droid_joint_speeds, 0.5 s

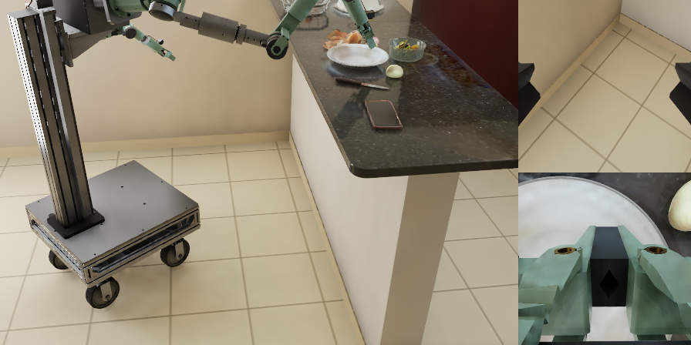R joints 141 -38 -56 -69 12 114 -2, 671 -827 89, 41 -27 -87, -55 -83 0, 0. L joints 78 99 -93 -82 10 46 -18, 674 441 -321, 73 -2 -69, 0 -100 3, 75. Torso joints 672. Base. Head -48 26. Camera -946 -1965 789, 58 61 -54, 73 -69 0

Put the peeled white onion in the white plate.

[0.03, 0.00, -0.02, 0.06, -0.14, -0.04, 0.17, 0.62, 0.00, 0.00, 0.00, 0.00, 0.00, 0.00, 0.00, 0.00, 0.000, 0.000, 0.000, 0.000, 0.00, 0.00]
